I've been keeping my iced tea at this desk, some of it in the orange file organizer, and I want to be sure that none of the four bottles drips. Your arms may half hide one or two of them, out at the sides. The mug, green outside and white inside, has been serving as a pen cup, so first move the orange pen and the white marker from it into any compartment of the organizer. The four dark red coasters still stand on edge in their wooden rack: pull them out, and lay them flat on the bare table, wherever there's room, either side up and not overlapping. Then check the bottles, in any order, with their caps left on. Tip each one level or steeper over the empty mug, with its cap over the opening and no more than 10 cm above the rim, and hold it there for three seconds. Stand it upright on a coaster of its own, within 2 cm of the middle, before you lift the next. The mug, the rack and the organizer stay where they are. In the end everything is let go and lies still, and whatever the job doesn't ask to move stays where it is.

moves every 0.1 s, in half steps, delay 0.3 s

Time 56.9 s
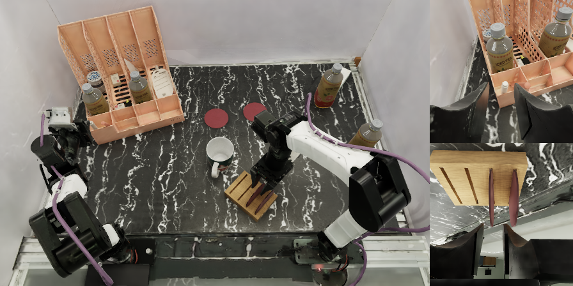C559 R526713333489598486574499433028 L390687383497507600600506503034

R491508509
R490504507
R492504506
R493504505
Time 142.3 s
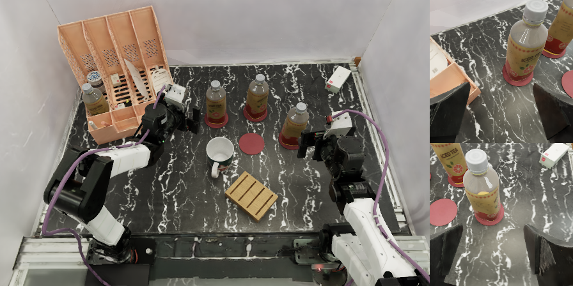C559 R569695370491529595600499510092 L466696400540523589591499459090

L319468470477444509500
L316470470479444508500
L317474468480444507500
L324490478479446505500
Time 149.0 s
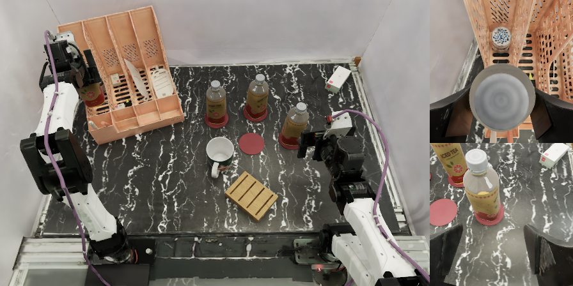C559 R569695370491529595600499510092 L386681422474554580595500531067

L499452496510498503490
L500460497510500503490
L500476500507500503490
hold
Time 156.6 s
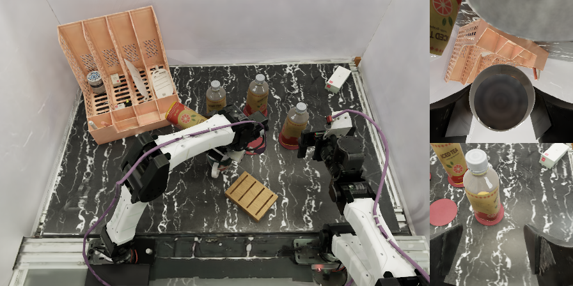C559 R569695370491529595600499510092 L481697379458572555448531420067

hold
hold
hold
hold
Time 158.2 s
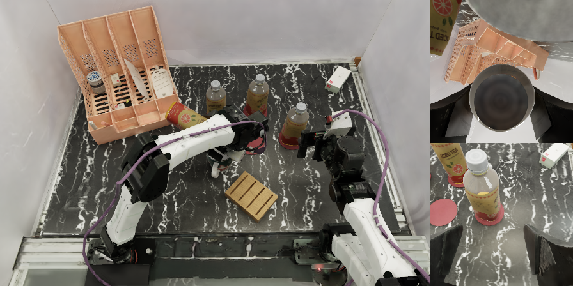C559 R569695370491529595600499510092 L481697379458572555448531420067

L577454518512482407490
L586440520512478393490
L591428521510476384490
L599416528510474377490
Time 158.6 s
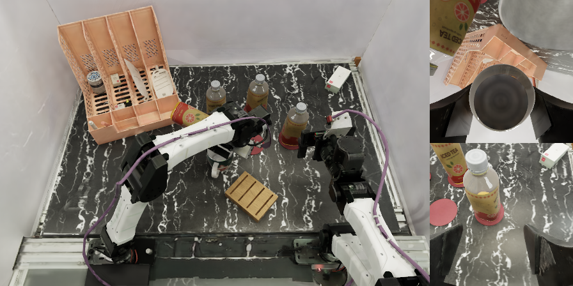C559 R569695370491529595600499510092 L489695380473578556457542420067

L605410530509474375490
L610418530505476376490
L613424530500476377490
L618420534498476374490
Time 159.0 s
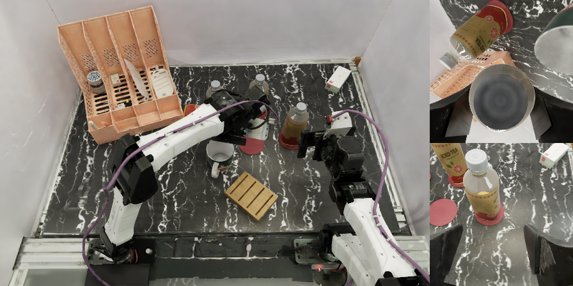C559 R569695370491529595600499510092 L501687383509581557496558419067

L618418538494476371490
L614432536488478371490
L613440534483478370490
L600466522479480378490
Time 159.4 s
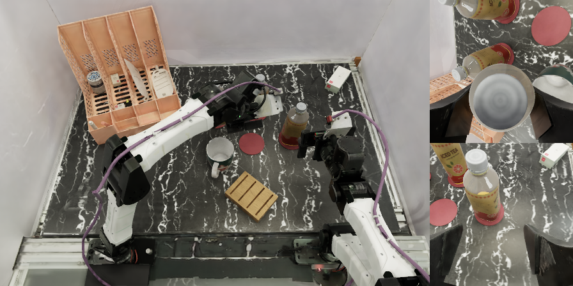C559 R569695370491529595600499510092 L513682387536573559529551419067

L594478514478484383490
L576510507484490408490
L561532506490494431490
L541526505496498454490
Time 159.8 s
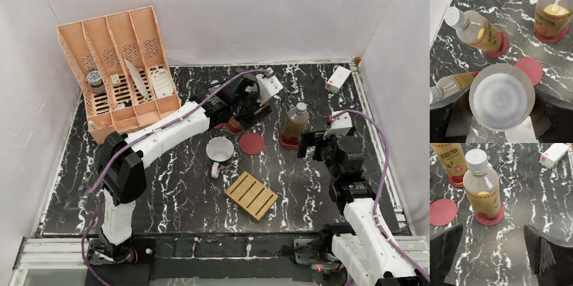C559 R569695370491529595600499510092 L523689390556560557558521421067

L526530506501500470490
L521510509503502476490
L521498509503504480490
L523488511503504480490
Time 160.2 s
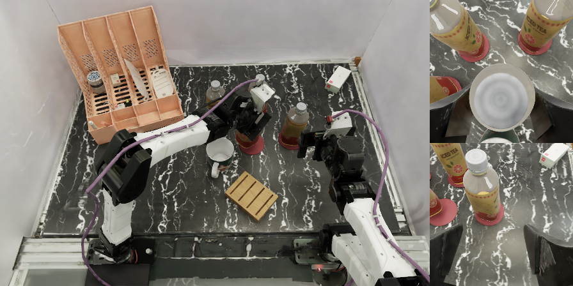C559 R569695370491529595600499510092 L525701388562556556564505424067

L523482511505504479490
L523482511505504479490
L523482511503504480490
L520484510504504482490
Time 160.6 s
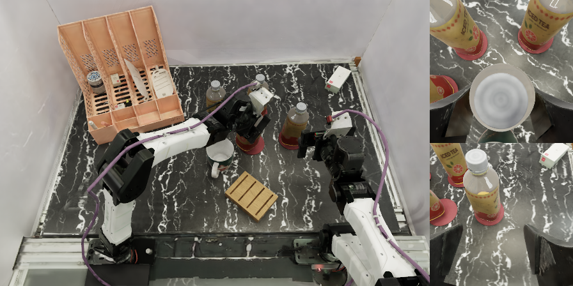C559 R569695370491529595600499510092 L525703387562556556564505424067

L515486511504502485490
L511486509505502489490
L509488506504500492490
L508490504
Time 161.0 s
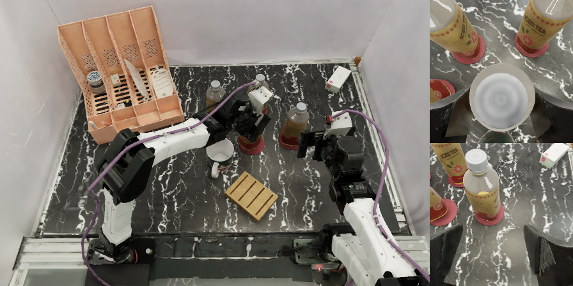C559 R569695370491529595600499510092 L527702388565552555564501423067

L504494502
hold
hold
hold
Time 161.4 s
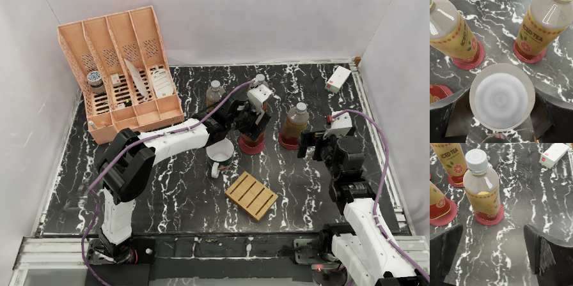C559 R569695370491529595600499510092 L528701389568549556564500423067

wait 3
L500508500502500499490
L501514502503500498490
L501524502
L502528503
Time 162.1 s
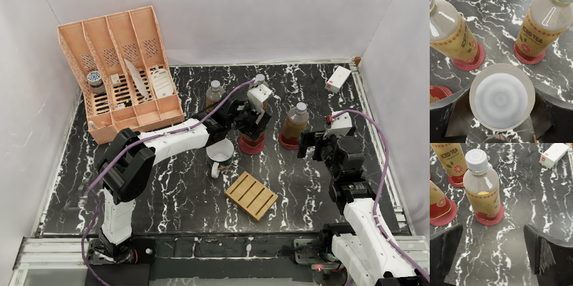C559 R569695370491529595600499510092 L528701389568548556564500423067

L502524503502500499490
L501522502
L502508503
L502502503
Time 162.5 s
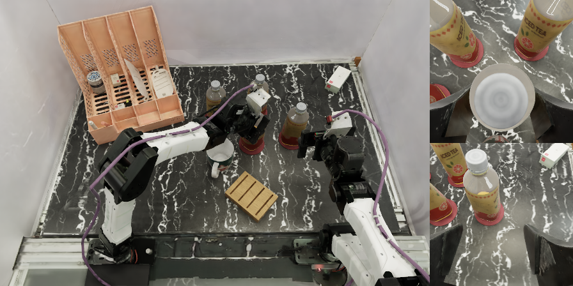C559 R569695370491529595600499510092 L528707388567549555564500423067

L502502503
hold
L502502503500500500526
L501502502500500500526
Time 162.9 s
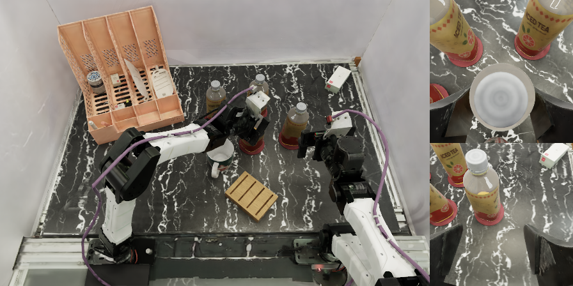C559 R569695370491529595600499510092 L528707388568549556564500423067

L501502502500500500524
L497508500
L495514496496500505500
L495514496495500506500
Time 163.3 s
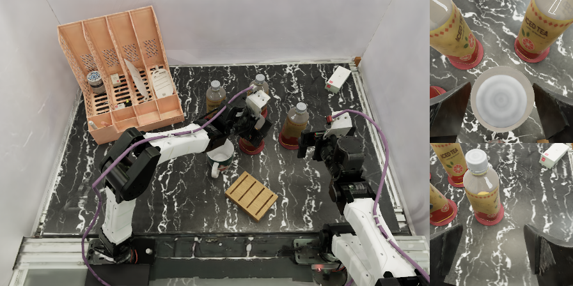C559 R569695370491529595600499510092 L529706389569546557564500423091

L495514496496500505500
L495512496496500505500
L496506498
L496504498
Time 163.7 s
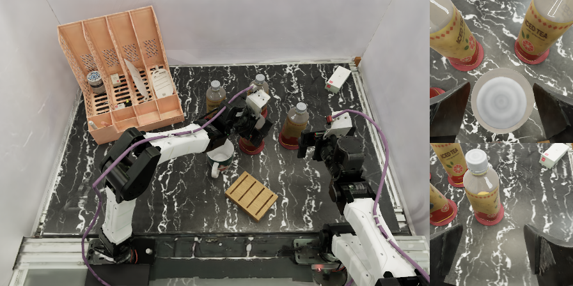C559 R569695370491529595600499510092 L528707389568547556564500423091

hold
hold
L501496502
L501496502
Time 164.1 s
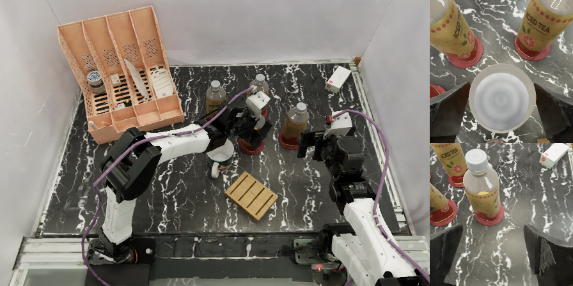C559 R569695370491529595600499510092 L528708389568549556564500423091

L501496502
L501494502
L501494502
L501496502
L501496502
L501496502
L486480488
L470466475
L445454454500500500500
L423440434500500503500
L421426434
L425428440
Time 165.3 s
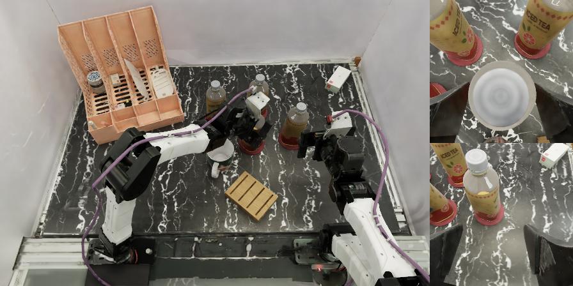C559 R569695370491529595600499510092 L524706385567550555564500423091

L445446461500500500500
L461466476498500501500
L476490487
L483502490
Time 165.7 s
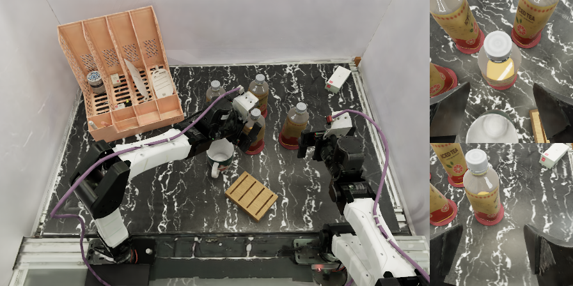C559 R569695370491529595600499510092 L516694378568547556564500423091

L487498489
L491494491
L491492491
L491492491
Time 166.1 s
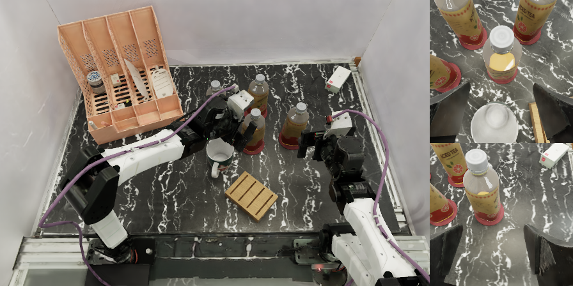C559 R569695370491529595600499510092 L514693378567549556564500424091

L493492493
L493492493
L495500496
L498508497
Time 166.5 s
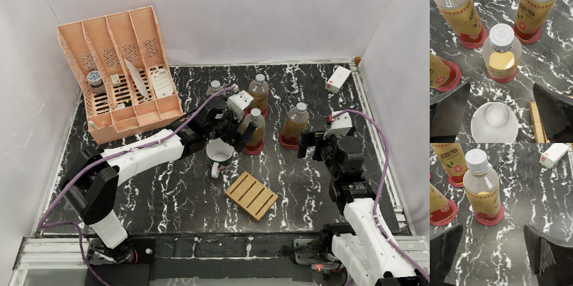C559 R569695370491529595600499510092 L514692377567548556564500423091

L499512498
L499510498
L500506500
hold
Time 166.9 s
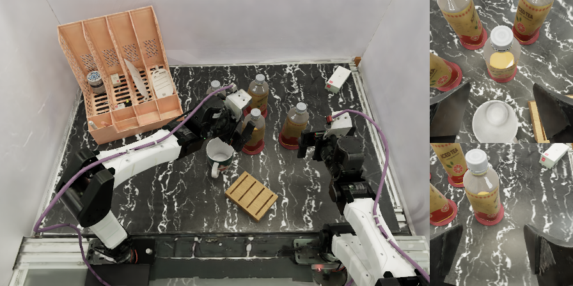C559 R569695370491529595600499510092 L513691377568548556564500423091

hold
hold
hold
hold
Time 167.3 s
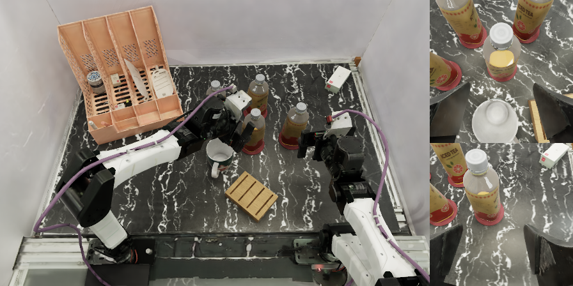C559 R569695370491529595600499510092 L513692377568548556564500423091

hold
hold
hold
hold
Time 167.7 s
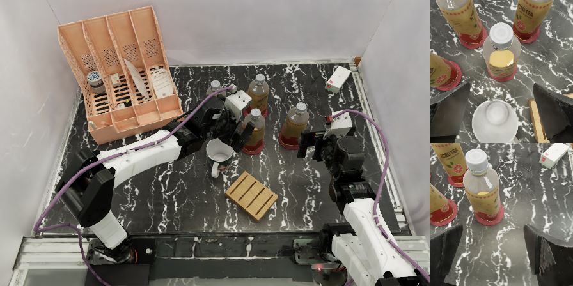C559 R569695370491529595600499510092 L513692377568548556564500423091

hold
hold
hold
hold
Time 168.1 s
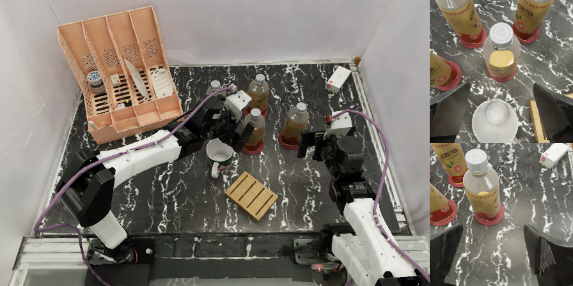C559 R569695370491529595600499510092 L513692377568548556564500423091

done
